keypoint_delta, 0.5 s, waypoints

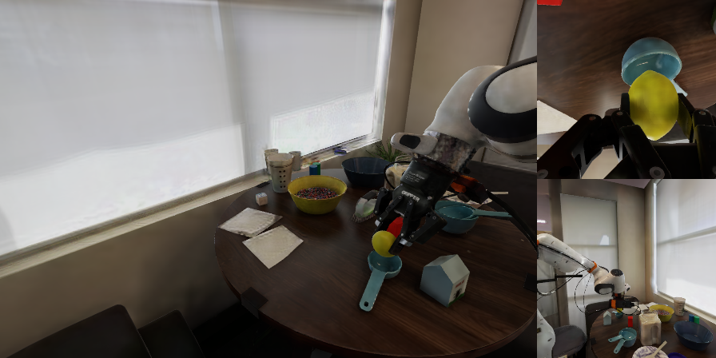R 205 331 421, -50 85 -17, 31 0 -95, 46. Camera 407, -3 39 92, 100 8 0

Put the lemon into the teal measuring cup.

R498511495513499462488499538
